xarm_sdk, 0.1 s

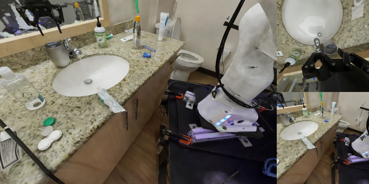R 761 -115 175, 12 -9 -99, 68 73 1, 60. Camera 301 339 355, 9 -70 -71, -98 -17 5
arm.set_servo_cartesian([760.8, -114.6, 174.7, 179.2, 8.6, 136.7])
arm.set_gripper_position(607)

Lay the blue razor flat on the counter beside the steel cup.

arm.set_servo_cartesian([781.4, -111.5, 165.8, 180.3, 9.7, 132.3])
arm.set_gripper_position(606)
